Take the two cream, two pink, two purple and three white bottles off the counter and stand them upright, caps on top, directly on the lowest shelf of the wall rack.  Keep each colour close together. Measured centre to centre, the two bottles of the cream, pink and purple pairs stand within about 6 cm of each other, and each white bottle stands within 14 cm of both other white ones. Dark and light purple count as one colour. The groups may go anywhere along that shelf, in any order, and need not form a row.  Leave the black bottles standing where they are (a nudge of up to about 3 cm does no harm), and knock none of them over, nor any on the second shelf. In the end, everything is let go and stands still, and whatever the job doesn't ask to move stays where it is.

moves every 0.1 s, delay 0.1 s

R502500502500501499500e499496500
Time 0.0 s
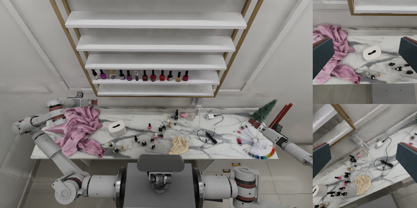C556 R624688346497563578583545467079e686682241 L410702389503582557600497499078e340690344

R508500508500503495500e495486498
R514499516499506491500e490472498
R519499522499508486500e484458501
R520499529499508481500e478447506
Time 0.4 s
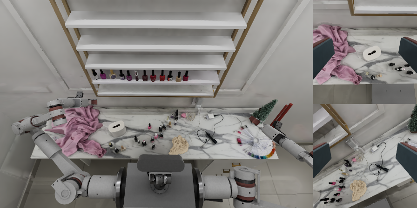C556 R628687351507562578585537462079e683674242 L410702389503582557600497499078e340690344

R518498535498507477500e472438515
R513498541497504473500e466431526
R503499547497500470500e460431539
R491503553497496469500e455433553
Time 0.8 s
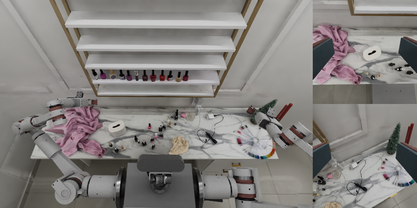C556 R634685367534556575589506455079e671649251 L410702389503582557600497499078e340690344

R476511557495490469500e450440565
R460521559494485470500e447451575
R446532557494482472500e445463583
R434544551493478475500e444476586
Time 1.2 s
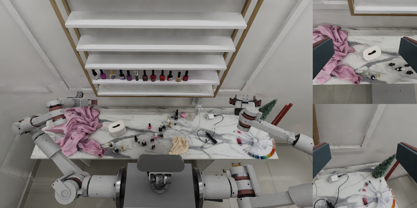C556 R622690392543543579589464471079e651627278 L410702389503582557600497499078e340690344

R426553542492476478500e446489582
R425558531492477482500e449499576
R429559520492478487500e455507566
R439552509492481491500e465511552
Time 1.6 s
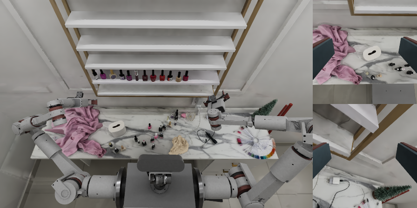C556 R591711409527541587578438505079e631622310 L410702389503582557600497499078e340690344

R454540503494486493500e474511537
R473524501497492496500e483507522
R491509500499497498500e493503508
hold
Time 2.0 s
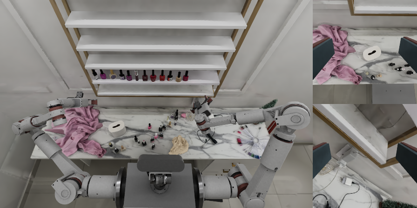C556 R575727410515547587571434523079e621625325 L410702389503582557600497499078e340690344

hold
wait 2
R497502502500499500500e499501503
R487508507500497501500e496506511
R473518512499494503500e492512523
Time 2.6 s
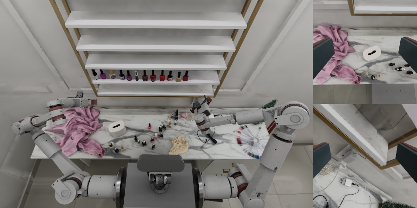C556 R573727411514546588571433524079e620627327 L410702389503582557600497499078e340690344

R459528516498490504500e488520533
R447538517498488505500e484528542
R436548515497486507500e480537548
R425557509495484508500e478545551
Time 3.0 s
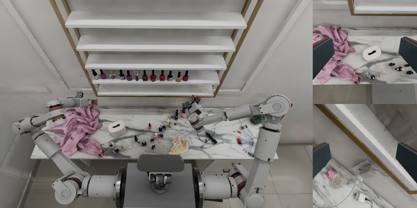C556 R554739419496547588571439536079e615636341 L410702389503582557600497499078e340690344

R418563502494482509500e476554551
R412568491493481511500e475563549
R410571480492481512500e473571545
R409571467491481512500e472577539
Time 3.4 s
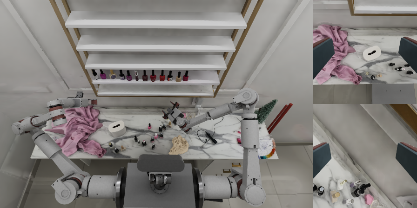C556 R518764419466551579566454559079e605660362 L410702389503582557600497499078e340690344

R409568455490482513500e471581531
R412562446490483514500e471583522
R419555439491483514500e473581514
R426547434491485513500e475578506
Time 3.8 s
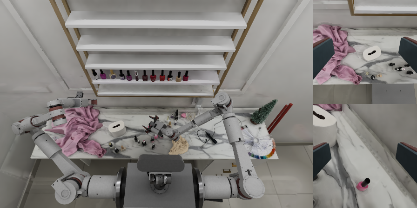C556 R480790401436549559555475580079e594692374 L410702389503582557600497499078e340690344

R435538434491487512500e477572499
R443529437492488511500e479563494
R454521443493490509500e482553491
R464515453494493508500e486543490
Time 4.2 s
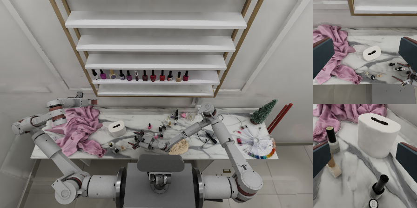C556 R453804375418542540541493591079e585720374 L410702389503582557600497499078e340690344

R474509466496495506500e489531491
R486505479498497503500e494518494
R495502492e498507498
R499501498
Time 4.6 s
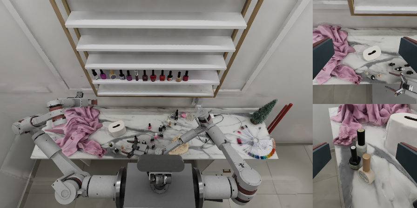C556 R443808363413538532535501594079e581732371 L410702389503582557600497499078e340690344

hold
hold
hold
R498505502500500500460
R496511504501500500460
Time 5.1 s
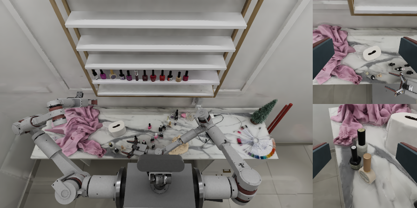C556 R443808363413537532535500594075e581734371 L410702389503582557600497499078e340690344

R496513505501500500465
R496513503500500500484e507524494
R496513503e509526493
R498511504
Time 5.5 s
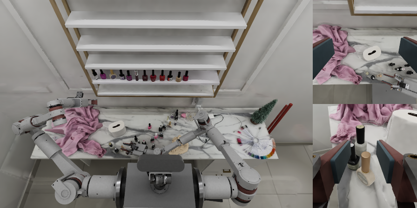C556 R441813364413537532534499594035e581739369 L410702389503582557600497499078e340690344

R497511503
R495513502
R495514502e503522491
R495513501e505524490
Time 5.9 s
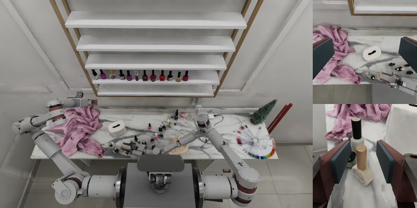C556 R439818366413537533535499594035e582745367 L410702389503582557600497499078e340690344

R496514502
R497509501
R498505500
R498505501e504512494
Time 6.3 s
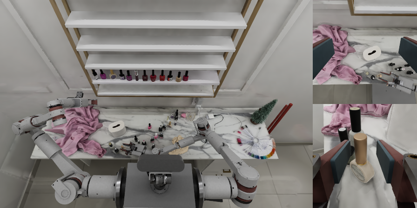C556 R438823367413537533535499594035e582752364 L410702389503582557600497499078e340690344

R499503501501500500466e504511495
R501501501500500500466
R500500500500500500477
R500500500500500500486
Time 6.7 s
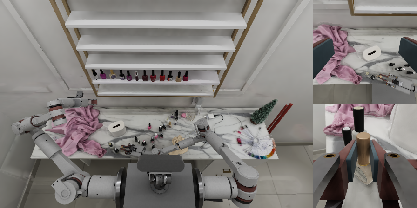C556 R437823366413537532535500594015e583754363 L410702389503582557600497499078e340690344

R500501499500500500486
R500500500500500500486
R500493500
R500486500
R500472500
R500461500e503476512
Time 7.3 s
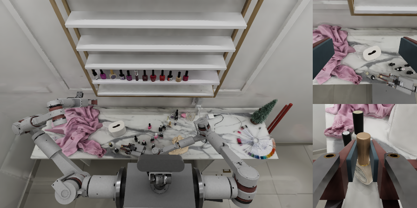C556 R437820366413537532535500594015e583751364 L410702389503582557600497499078e340690344

R499453501e503472513
R499451501
R499457501
R499465501
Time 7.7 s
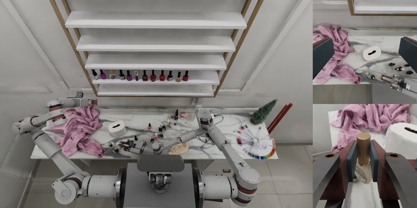C556 R437801366413537532535500594015e584739369 L410702389503582557600497499078e340690344

R500481500
R500494500e502501500
Re502506499
hold
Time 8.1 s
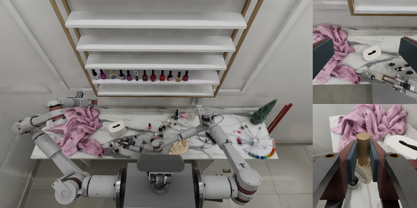C556 R437794367413537533535499594015e584733371 L410702389503582557600497499078e340690344

hold
hold
R503496509500502499490e501495502
R514486533500509498490e506479506
R530470561499517498490e512458510
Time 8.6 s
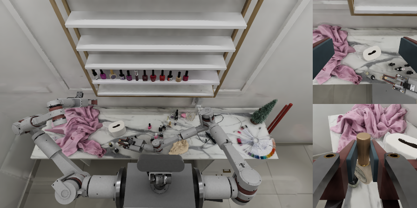C556 R439793369415538535538500593015e585730372 L410702389503582557600497499078e340690344

R545452581499522497490e518439511
R558435589501527497490e522425508
R570419586502530499490e523415501
R576409572502530500490e525411493
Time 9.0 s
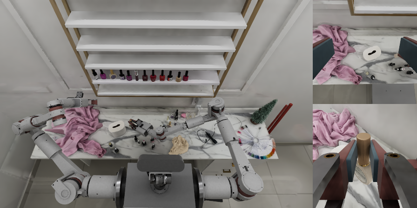C556 R461773402434542562568499573015e592705375 L410702389503582557600497499078e340690344

R579405556503529501490e525414484
R575409536503527502490e523422478
R565420520503523503490e519435475
R549438508503516503490e515451477
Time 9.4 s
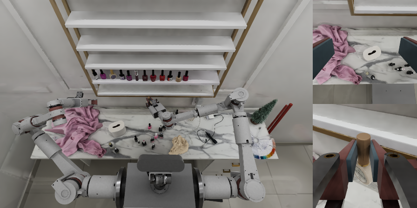C556 R494736423466540585593499538015e601673369 L410702389503582557600497499078e340690344

R529462502503509501490e509471485
R511485501502503500490e503489494
R502497500
hold
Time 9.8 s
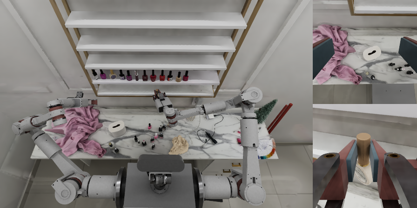C556 R505722424475536590596499527015e605660363 L410702389503582557600497499078e340690344

hold
hold
R499501506
R498501512
R498501514499501500490
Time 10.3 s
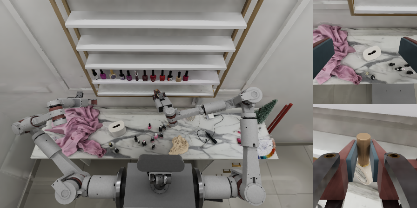C556 R504722425475536590596500527015e605661363 L410702389503582557600497499078e340690344

R498501514
R497501514
R498501511
R498503511
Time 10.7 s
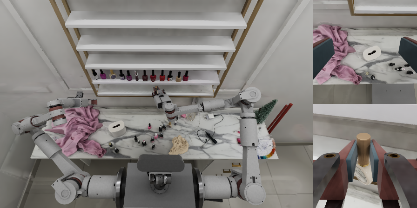C556 R503722431476537590596500526015e605662364 L410702389503582557600497499078e340690344

R498504513
R499504514
R499503513
R499505508
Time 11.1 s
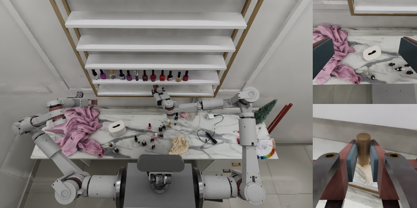C556 R503723436476537590596500526015e605664365 L410702389503582557600497499078e340690344

R500507504
R500506501
R500503500
R500501500500500500516
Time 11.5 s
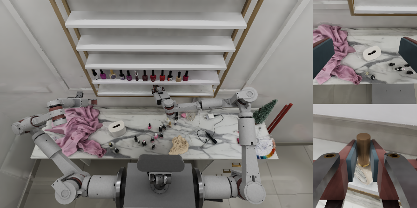C556 R503725438476537590596500526015e605666366 L410702389503582557600497499078e340690344

R500501500500500500516
R500501500500500500514
hold
hold
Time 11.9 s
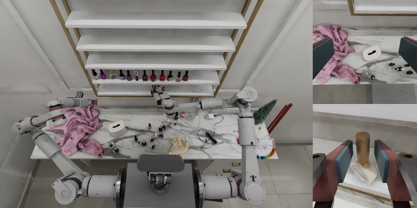C556 R503725438476537590597500526029e604666366 L410702389503582557600497499078e340690344

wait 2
R503494490
R506487480
R507483475500500500531
R508480472500500500531
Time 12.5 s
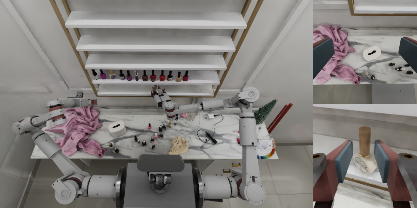C556 R504724432476538589596500526034e605663364 L410702389503582557600497499078e340690344

R508479471500500500521
R508479472500500500505
R504488484
R501496496
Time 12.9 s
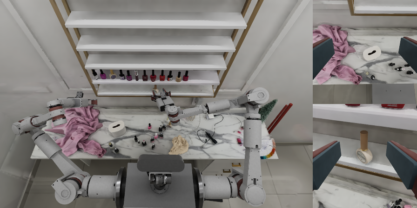C556 R507716421476538589596499526059e608657360 L410702389503582557600497499078e340690344

hold
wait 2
R501507501e499505503
R504530504499502499500e494518511
R507559505497503497500e486535520
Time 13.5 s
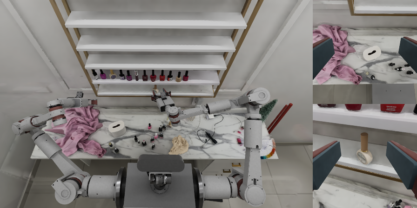C556 R508717421477537590597500525059e607659361 L410702389503582557600497499078e340690344

R507585501495503495500e481551526
R507602493495504495500e475566528
R504610480495502496500e472577525
R500612466495500497500e471583518
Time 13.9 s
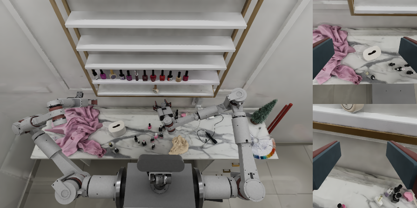C556 R511753421484543589598496520059e599680371 L410702389503582557600497499078e340690344

R496605454495499498500e470585510
R492594445495497499500e471583501
R489578442496496502500e474575494
R489561445497497503500e477563490
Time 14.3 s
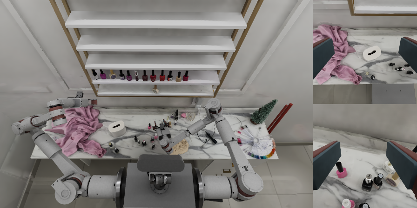C556 R509793403483548586598496522059e588713375 L410702389503582557600497499078e340690344

R490543455498497503500e482548489
R493524471498498502500e490528492
R498509488e496510497
R499501498
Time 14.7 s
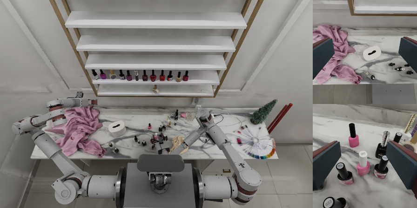C556 R506810387479550584597500525059e582731371 L410702389503582557600497499078e340690344

hold
hold
hold
R500506502500500500469
R499511505501500500469
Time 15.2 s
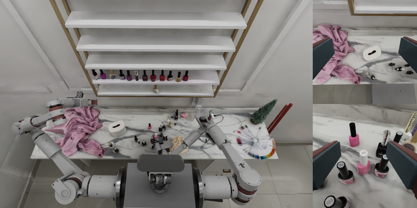C556 R506810387479550584597500525055e582732371 L410702389503582557600497499078e340690344

R499513506501500500477
R498513505500500500495e512522496
R499510504e515524495
R501512504
